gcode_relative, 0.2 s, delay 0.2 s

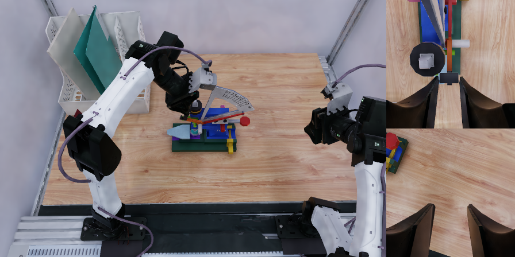R 228 -300 241, 78 26 -57, 34 -94 4, 40. L 304 68 236, -1 -59 -80, -100 2 0, 22. Camera -200 51 920, 53 0 -85, -1 -100 -1

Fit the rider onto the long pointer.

T1 G91 G1 X0.0 Y0.0 Z0.0 A0.0 B0.0 C0.0 S40.9
T2 G91 G1 X0.4 Y0.9 Z-3.1 A0.0 B0.0 C0.0 S0.0
